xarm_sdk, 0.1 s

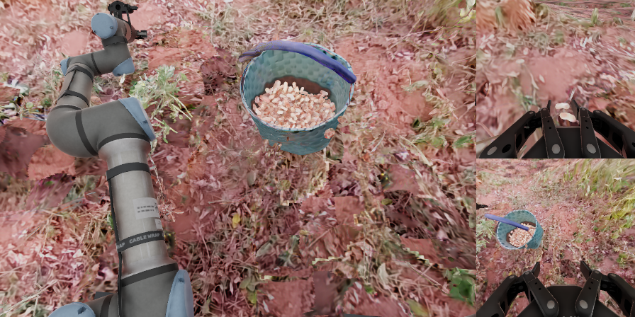R 373 -360 485, 51 2 -86, 2 -100 -1, 88. L 1048 537 46, 72 8 -69, 9 -100 -3, 47. Camera 75 6 813, 47 6 -88, 8 -100 -3
right.set_servo_cartesian([373.0, -360.0, 485.3, -179.1, -30.4, 0.5])
right.set_gripper_position(850)
left.set_servo_cartesian([1047.6, 536.8, 46.0, -177.5, -46.0, 3.2])
left.set_gripper_position(460)

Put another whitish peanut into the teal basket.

left.set_servo_cartesian([1049.9, 535.9, 42.0, -177.4, -46.0, 3.1])
left.set_gripper_position(445)
